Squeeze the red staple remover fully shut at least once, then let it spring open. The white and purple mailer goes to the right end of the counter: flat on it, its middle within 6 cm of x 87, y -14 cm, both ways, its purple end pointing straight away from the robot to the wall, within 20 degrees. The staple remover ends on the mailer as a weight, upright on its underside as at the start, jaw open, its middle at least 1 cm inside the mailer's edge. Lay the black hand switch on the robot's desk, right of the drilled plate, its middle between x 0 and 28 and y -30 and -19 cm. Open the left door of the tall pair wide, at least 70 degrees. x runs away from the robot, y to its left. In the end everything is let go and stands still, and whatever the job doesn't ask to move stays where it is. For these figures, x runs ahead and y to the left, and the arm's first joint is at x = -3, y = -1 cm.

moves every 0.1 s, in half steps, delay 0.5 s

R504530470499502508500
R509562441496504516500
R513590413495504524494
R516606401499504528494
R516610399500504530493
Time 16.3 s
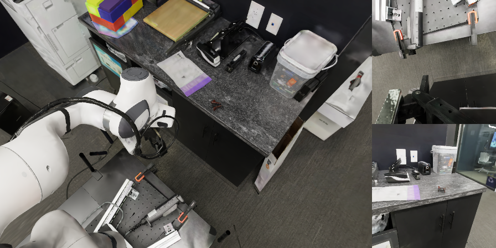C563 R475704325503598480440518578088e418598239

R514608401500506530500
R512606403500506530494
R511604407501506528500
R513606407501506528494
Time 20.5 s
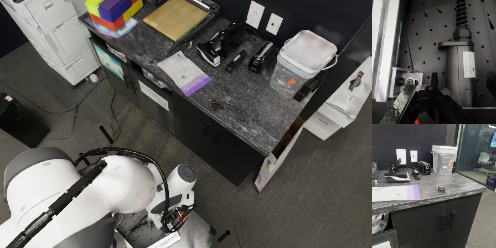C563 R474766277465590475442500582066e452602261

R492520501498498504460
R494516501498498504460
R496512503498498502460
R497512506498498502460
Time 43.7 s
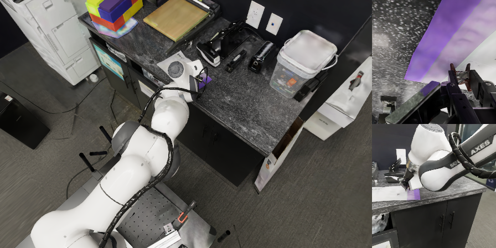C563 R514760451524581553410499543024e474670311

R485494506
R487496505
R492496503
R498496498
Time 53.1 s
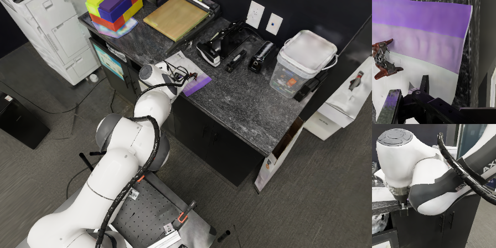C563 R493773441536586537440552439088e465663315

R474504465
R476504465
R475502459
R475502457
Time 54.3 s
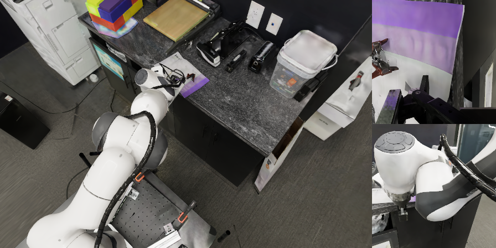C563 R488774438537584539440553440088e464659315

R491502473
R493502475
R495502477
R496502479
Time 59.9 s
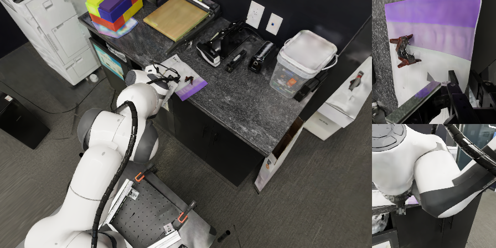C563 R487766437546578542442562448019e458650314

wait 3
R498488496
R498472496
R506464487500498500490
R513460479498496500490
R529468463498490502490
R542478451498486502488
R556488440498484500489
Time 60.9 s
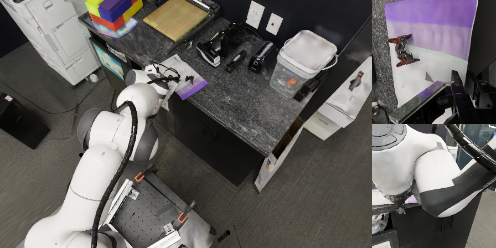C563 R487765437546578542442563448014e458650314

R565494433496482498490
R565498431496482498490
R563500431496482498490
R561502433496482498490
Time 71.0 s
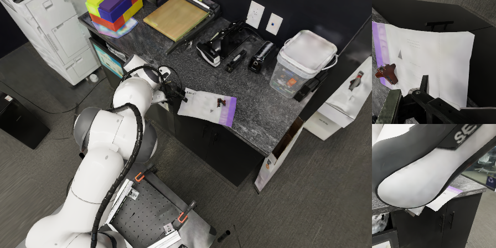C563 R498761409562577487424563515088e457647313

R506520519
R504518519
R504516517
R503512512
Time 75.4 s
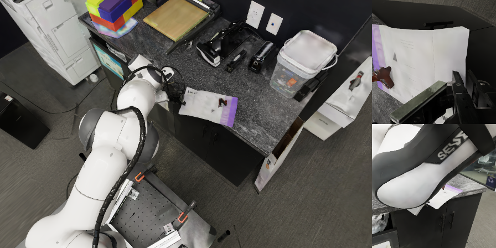C563 R501763410561578485425563519012e458652315

R572488442498460500490
R568488442498460500491
R563486443498460500491
R563486445500460502491
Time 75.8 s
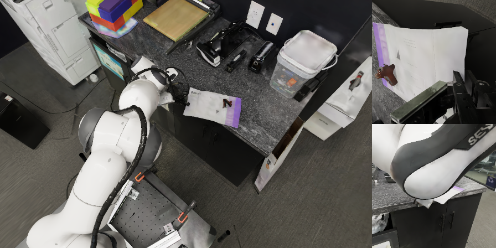C563 R508760406562577489424563514011e461646311

R561486445500460502491
R561486445498460502491
R561486445498460500491
R561488445498458500491
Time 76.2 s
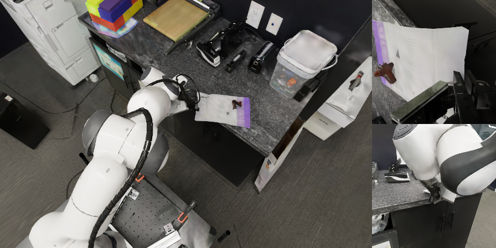C563 R519761399563577498423563504010e467640304

R563490443498456500491
R566492440498456500492
R568492438498456502492
R550492450496462502492
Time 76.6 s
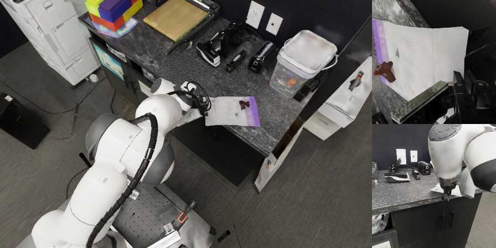C563 R530760392563578507423563493009e472635298

R550494450496462502492
R552494452496460500492
R541494461498464500492
R551496458498464500492
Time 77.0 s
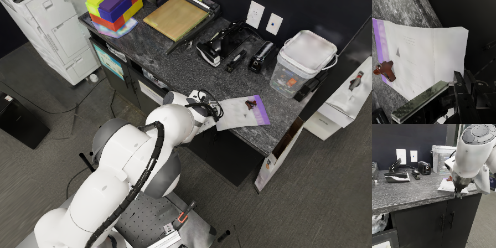C563 R542760385561577518425564481009e476633292

R559498459498462500492
R550502468498464500492
R554508468498464500493
R552514470498466500493
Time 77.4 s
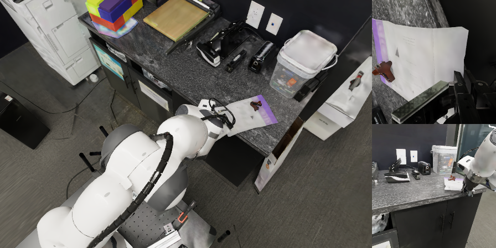C563 R551761377558578526428563470008e481633287

R539516479498470500493
R536518482498472500493
R530518486498474502493
R526518489498474502493
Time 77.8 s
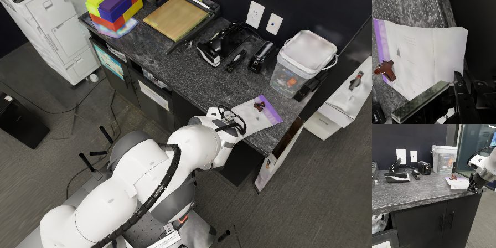C563 R560759370554577533433563461008e485634283

R522518489498476502493
R513516492498478502493
R509518493498480500493
R507520495498482500493
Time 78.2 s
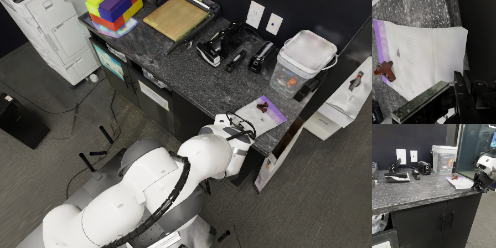C563 R567760366551577538437564455008e490637279

R502520496498484502493
R500522496500484502493
R500524498498484502493
R498522498498486502493
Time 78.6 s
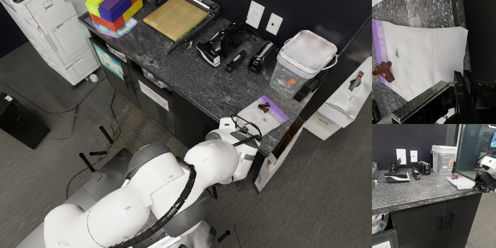C563 R571761364549577540440563451008e493640277

R496518498498486502540
R494512499498486500540
R494508497498488500539
R496504498500488500530
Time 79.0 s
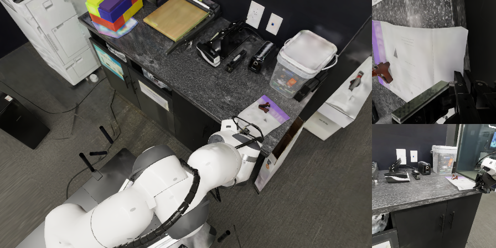C563 R572763363548577541441563450008e495643277

R498500498500488500522
R498500498500490500514
R498500498500494500505
hold
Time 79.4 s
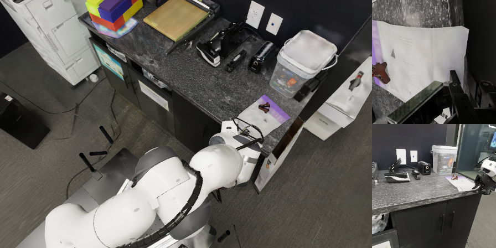C563 R573765363547578542441563449023e496644276

R496502503
R496500503
R498500502
hold
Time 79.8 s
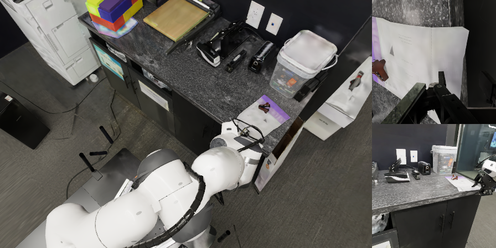C563 R573765363546578543443563447050e497645275

hold
hold
hold
hold
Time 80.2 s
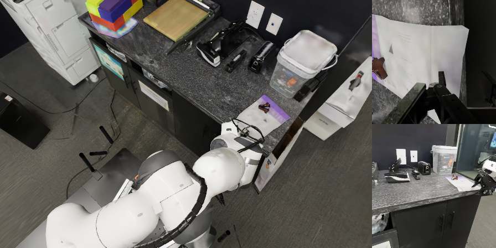C563 R572765363545578544444563446049e497646275

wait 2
R474476481502506504513
R448452465503510506513
R431456471508524515510
R424466479512538520500
R427486491511548522500
R429506503513552526500
R432518510513554528500
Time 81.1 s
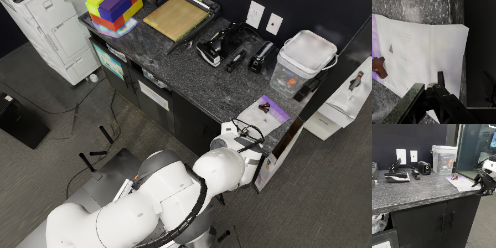C563 R571765363545578545443563447056e497645274

R436522510513554528500
R440524513513554528500
R442524517513554526500
R443530521513554528500
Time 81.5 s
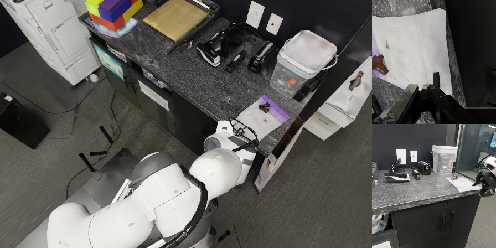C563 R562762363542579544431560459062e495639271

R445536525513554528500
R444544529513554528500
R446550532513554528500
R445556538513554530500
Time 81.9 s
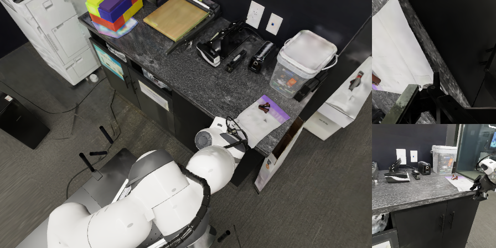C563 R553765367540582541416551481062e494638272

R447560542514554530500
R450566548515554528495
R455570555515554528495
R471554543510542519500
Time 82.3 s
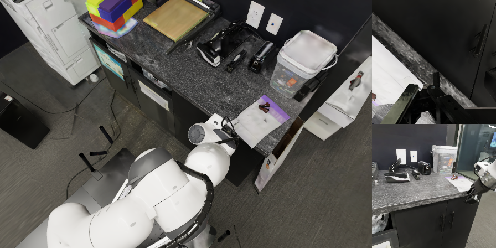C563 R546769372538584539408539506062e494640274

R475552541510538519500
R477548538508536517500
R478544536508536517500
R484536528505528513500
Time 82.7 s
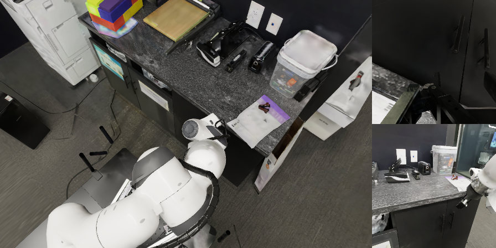C563 R537777378534586537408524530059e496645277

R485532526503526510500
R487528523503524510500
R488526519503522508500
R488526517501520508500
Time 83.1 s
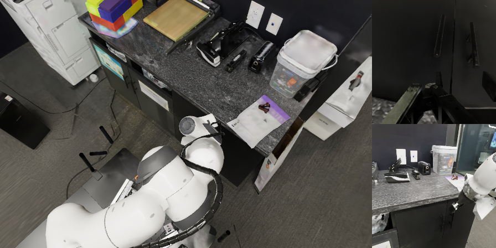C563 R532784384531588537412513546057e497652280

R488524515501520506500
R490524513499518506500
R488522513499518506500
R488522513499518506500
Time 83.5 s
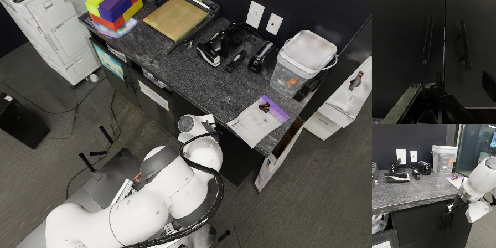C563 R530787388530588537416506554057e498656282

R491518509500516504500
R495514505498512504500
R498510502498510502500
R500508500496508502500
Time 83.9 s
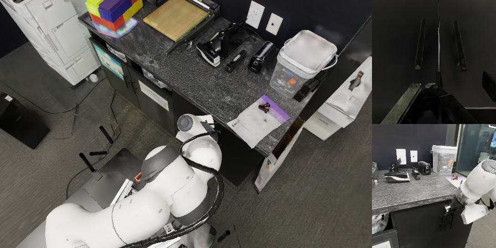C563 R528790390529588537419502559057e498659283

R498508500496508500500
R496508500496508500500
R496506500496506500500
R496504500
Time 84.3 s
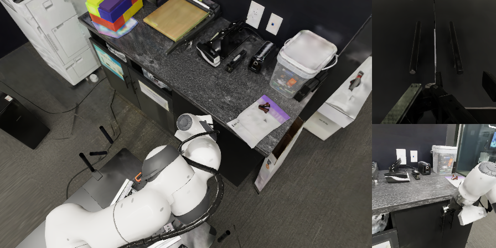C563 R527791391528588537421499562057e498661284

hold
hold
R504500497
R504500497
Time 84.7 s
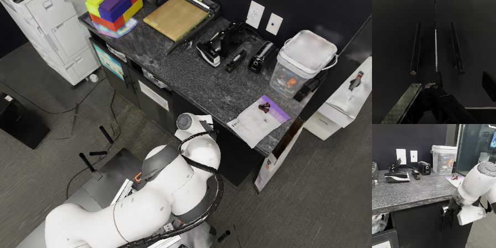C563 R527792391529589536423500563057e497661285

R502500496
hold
hold
hold
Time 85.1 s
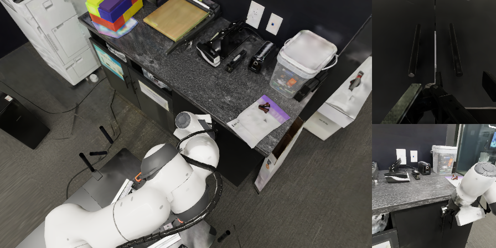C563 R526792391529589534424500565057e497661286

hold
hold
R503516512
R507532523
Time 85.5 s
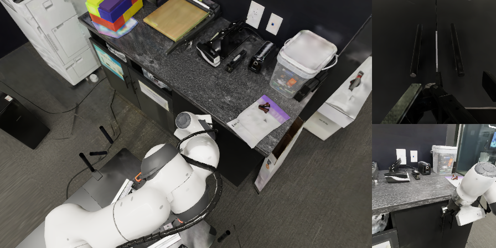C563 R527792391530589534424501565057e497661286

R512548532502500500494
R514558534502498500494
R512560532
R511548526
R511540522
R512532520
R512528518
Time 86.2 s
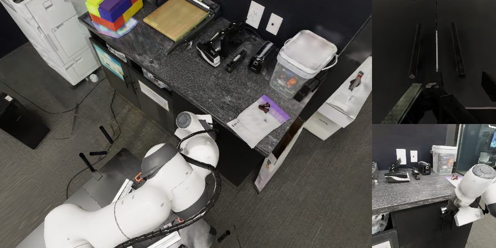C563 R528795393530589534424501565053e497664287

R510526517
R506520515
R505522513
R505522513
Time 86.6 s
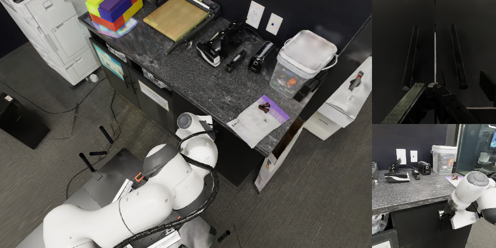C563 R529801395530589534425500566051e496671289

R506522513
R505518511500494502460
R503514508500494502460
R501512506500494502460
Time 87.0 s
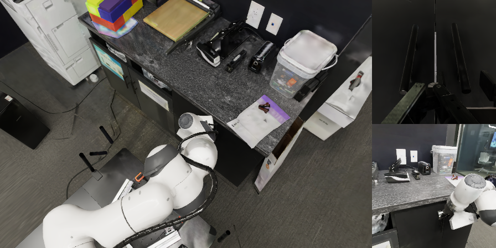C563 R530804397531589534425500566051e496674290

R501508506500494500462
R499508506500494500471
R499506506502496500480
R504504498500498500488
